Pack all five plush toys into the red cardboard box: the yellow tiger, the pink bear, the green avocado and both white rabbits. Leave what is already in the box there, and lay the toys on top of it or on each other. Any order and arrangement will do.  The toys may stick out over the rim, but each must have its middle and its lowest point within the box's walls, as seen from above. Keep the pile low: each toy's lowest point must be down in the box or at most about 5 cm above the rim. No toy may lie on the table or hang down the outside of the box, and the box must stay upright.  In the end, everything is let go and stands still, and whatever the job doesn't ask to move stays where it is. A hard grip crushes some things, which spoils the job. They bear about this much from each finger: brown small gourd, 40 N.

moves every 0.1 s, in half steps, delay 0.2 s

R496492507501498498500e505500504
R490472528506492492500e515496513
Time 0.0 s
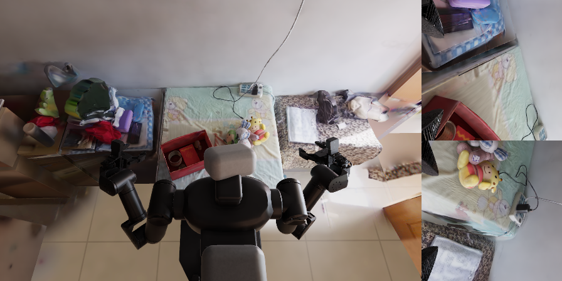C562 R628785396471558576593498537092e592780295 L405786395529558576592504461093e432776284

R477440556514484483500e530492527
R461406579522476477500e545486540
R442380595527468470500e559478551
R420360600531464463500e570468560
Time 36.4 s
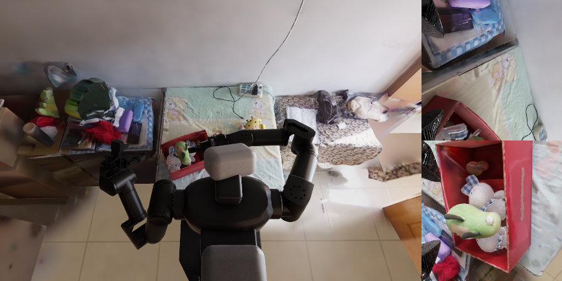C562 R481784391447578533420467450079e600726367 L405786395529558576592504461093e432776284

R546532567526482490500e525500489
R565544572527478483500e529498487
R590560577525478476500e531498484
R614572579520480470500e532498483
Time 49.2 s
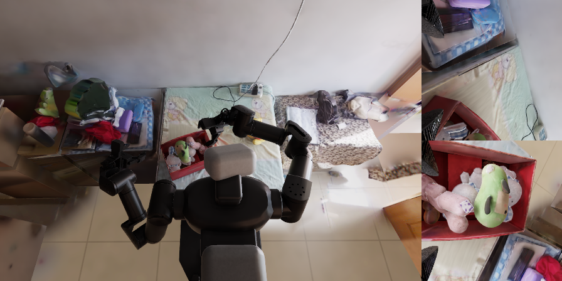C562 R487790410442582500462474589092e597733365 L405786395529558576592504461093e432776284

R581474528517476496500e542494483
R590482526518476491500e541494482
R594488521517476488500e538494482
R598494519514478486500e535494482
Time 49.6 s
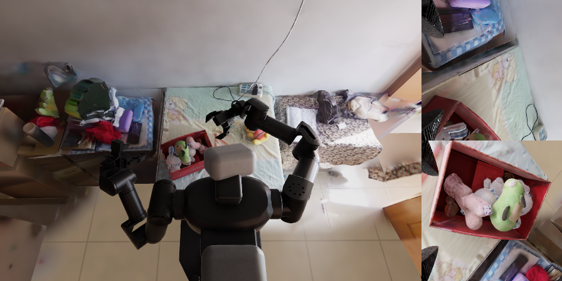C562 R499784415443582498448466578092e604732363 L405786395529558576592504461093e432776284

R597498515513480485500e531494484
R592502514514484483500e528494485
R579504511510486485500e524494486
R560504506507490488500e516496490
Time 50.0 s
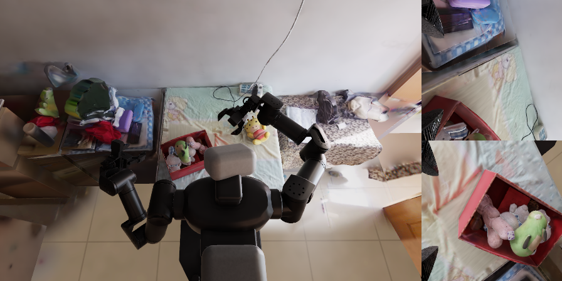C562 R521782418453588498430464561092e612730359 L405786395529558576592504461093e432776284

R536502507504496493500e511498493
R514500501e504500498
hold
hold
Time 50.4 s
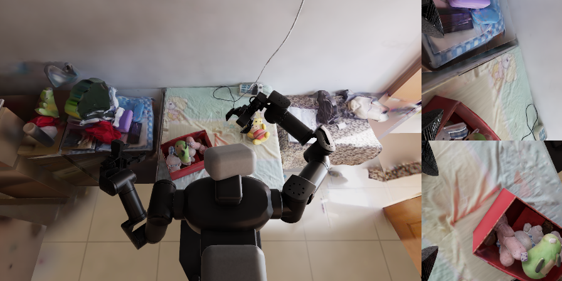C562 R532782419460591499424467555092e615730357 L405786395529558576592504461093e432776284

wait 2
R499502504503500500500e500500500
R499504517508500499500e500500500
R499508536516498500500e499498502
R501510552524498499500e497496503
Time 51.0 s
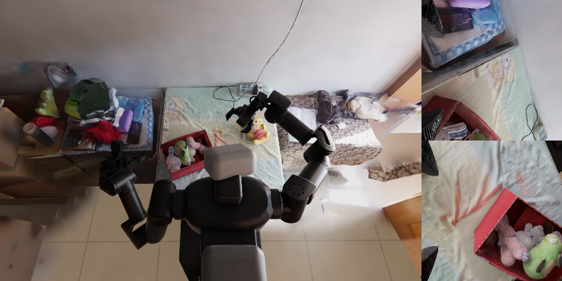C562 R532782420460592500424467555092e615729357 L405786395529558576592504461093e432776284

R503510565530498499500e499496502
R504510571534494500500e497494503
R506510578538492498500e496494505
R507510576539488496500e495492506
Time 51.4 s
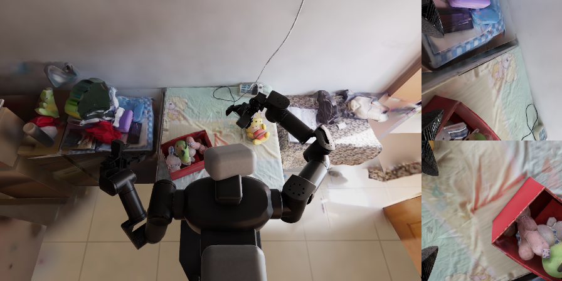C562 R532784432459590517423456546092e615729358 L405786395529558576592504461093e432776284

R507512570539482493500e494490508
R510516563538478492500e494490508
R512520551536472491500e495490506
R518526538531468487500e495490506
